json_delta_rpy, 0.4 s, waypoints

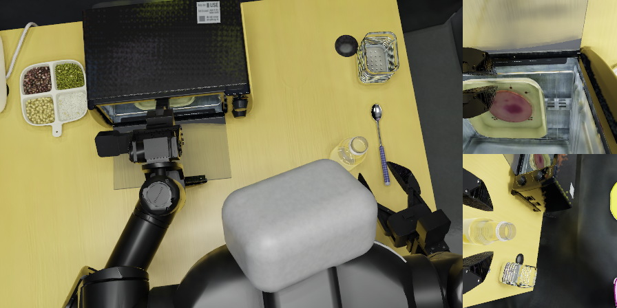R 215 -242 212, 88 23 -42, 26 -97 0, 59. L 435 184 80, 56 -1 -83, 83 -1 56, 13. Camera 82 71 1339, 18 -2 -98, -12 -99 0

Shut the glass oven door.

{"right": {"position": {"x": -0.3, "y": -0.2, "z": -0.4}, "rotation": {"roll": 0.1, "pitch": -0.3, "yaw": -0.1}, "grip": 0.65}, "left": {"position": {"x": -12.4, "y": 0.1, "z": 24.5}, "rotation": {"roll": 0.5, "pitch": -0.1, "yaw": -0.4}, "grip": 0.15}}
